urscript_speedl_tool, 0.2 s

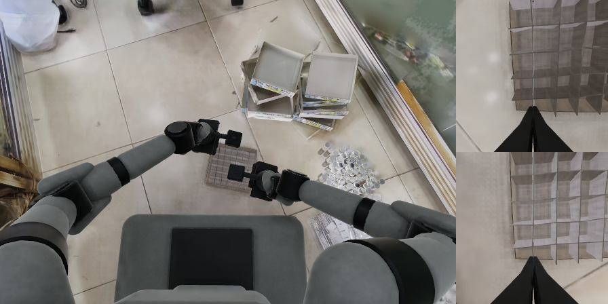R 73 887 175, -31 94 10, 21 -4 98, 0. L -47 885 299, 24 97 0, -20 5 -98, 0. Camera 944, 0 95 30, 100 0 0

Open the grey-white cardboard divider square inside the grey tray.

speedl(in_tool([-0.007, -0.002, 0.019, 0.14, -0.01, 0.05]), a=5) # right
rq_move(255) # right
speedl(in_tool([-0.015, 0.003, 0.031, -0.16, 0.02, -0.05]), a=5) # left
rq_move(255) # left
